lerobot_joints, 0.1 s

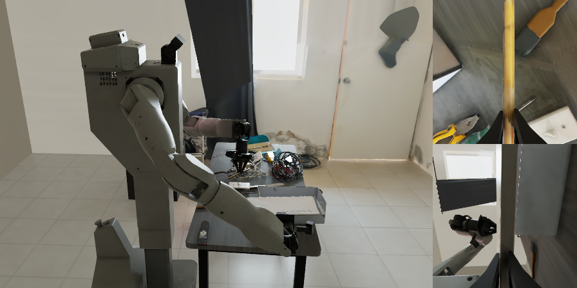R joints -55 -63 93 64 -105 -50 75, 560 -356 160, 14 99 -6, 1 -6 -100, 9. L joints 24 39 -45 -117 -33 16 91, 414 66 160, -6 -28 -96, -79 60 -13, 10. Torso joints -275. Base. Camera 293 -1654 931, 0 94 -34, 100 0 0
{"right_j1.pos": -55.1, "right_j2.pos": -62.8, "right_j3.pos": 92.8, "right_j4.pos": 64.2, "right_j5.pos": -104.9, "right_j6.pos": -50.3, "right_j7.pos": 74.9, "right_grip.pos": 10, "left_j1.pos": 23.7, "left_j2.pos": 39.2, "left_j3.pos": -44.7, "left_j4.pos": -117.1, "left_j5.pos": -33.2, "left_j6.pos": 15.9, "left_j7.pos": 91.3, "left_grip.pos": 11, "t1.pos": -275.0, "forward.pos": 0.0, "left.pos": 0.0, "turn_left.pos": 0.0}

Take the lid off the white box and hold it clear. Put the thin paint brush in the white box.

{"right_j1.pos": -55.1, "right_j2.pos": -62.8, "right_j3.pos": 92.8, "right_j4.pos": 64.2, "right_j5.pos": -104.9, "right_j6.pos": -50.5, "right_j7.pos": 75.2, "right_grip.pos": 0, "left_j1.pos": 29.7, "left_j2.pos": 39.2, "left_j3.pos": -48.8, "left_j4.pos": -112.5, "left_j5.pos": -30.2, "left_j6.pos": 10.6, "left_j7.pos": 89.2, "left_grip.pos": 0, "t1.pos": -275.0, "forward.pos": 0.0, "left.pos": 0.0, "turn_left.pos": 0.0}
